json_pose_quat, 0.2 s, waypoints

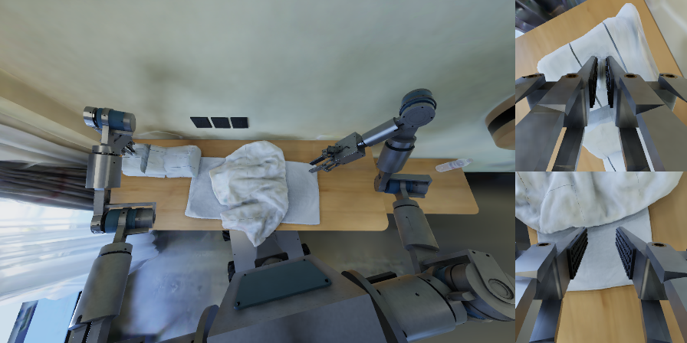R 403 -270 238, 2 42 -91, 90 -41 -17, 32. L 690 575 185, 19 41 -89, 80 -60 -11, 9. Camera 246 20 874, 28 -6 -96, -21 -98 0
{"right": {"position": [0.403, -0.270, 0.238], "rotation": [0.178, -0.831, -0.513, -0.122], "gripper": 0.032}, "left": {"position": [0.690, 0.575, 0.185], "rotation": [0.148, -0.875, -0.425, -0.179], "gripper": 0.009}}

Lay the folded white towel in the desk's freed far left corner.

{"right": {"rotation": [0.177, -0.831, -0.513, -0.122]}, "left": {"position": [0.692, 0.585, 0.175], "rotation": [0.145, -0.876, -0.425, -0.177], "gripper": 0.000}}
